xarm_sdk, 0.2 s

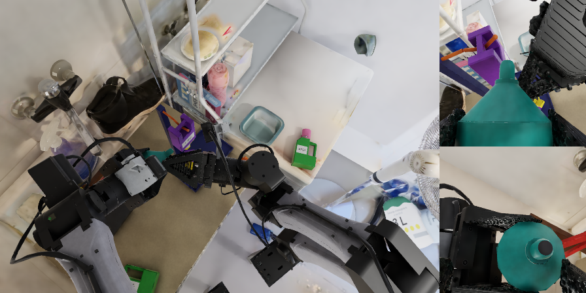R 291 -2 432, 66 74 13, 40 -20 -90, 81. L 315 28 418, 25 -82 -52, -93 -6 -36, 61. Camera 71 30 987, 32 -23 -92, -58 -81 0
right.set_servo_cartesian([291.2, -1.9, 432.1, -81.8, -25.2, -45.6])
right.set_gripper_position(729)
left.set_servo_cartesian([315.3, 27.8, 418.2, -145.0, -50.6, -114.9])
left.set_gripper_position(554)

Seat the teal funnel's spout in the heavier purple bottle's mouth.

right.set_servo_cartesian([271.7, -20.5, 402.0, -86.6, -27.5, -40.7])
right.set_gripper_position(735)
left.set_servo_cartesian([312.5, 29.4, 411.7, -148.1, -49.1, -112.1])
left.set_gripper_position(187)
